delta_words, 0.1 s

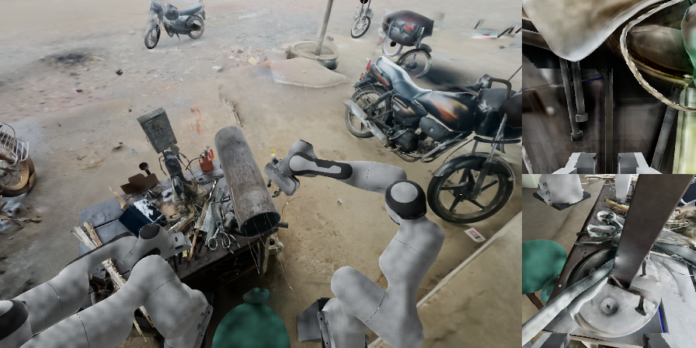R 58 907 623, -53 75 -40, -60 0 80, 45. L -422 1054 337, -1 100 0, 90 1 43, 13. Camera 1072, 0 78 62, 100 0 0

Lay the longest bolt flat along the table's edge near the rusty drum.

R right 0 tipaway 0 open 1 L right 1 down 6 away 2 tipaway 0 open 1
